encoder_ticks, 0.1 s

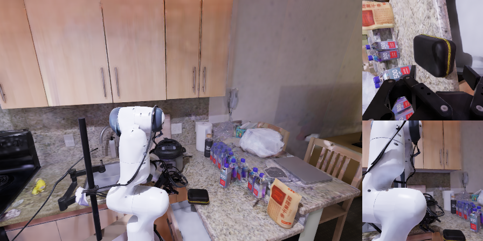R joints 38 2 10 -156 -75 118 66, 368 127 94, 58 -60 -55, -38 39 -84, 80. Camera -264 -537 836, 66 69 -29, 73 -69 0
2476,2071,2162,276,1195,3396,2803,80

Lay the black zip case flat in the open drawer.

2530,2305,2176,388,1145,3227,2963,85
